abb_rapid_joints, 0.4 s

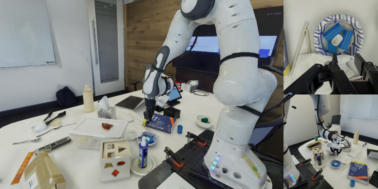R joints -11 24 4 -141 -7 165 -23, 469 -47 171, 0 0 -100, -35 93 0, 35. Camera -99 561 659, 68 -64 -34, -67 -74 3
MoveAbsJ [-11.4,24.0,4.0,-141.1,-6.9,165.5,-22.6], vmax, fine, tool0;
g_MoveTo 34.6;

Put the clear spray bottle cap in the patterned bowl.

Stop;
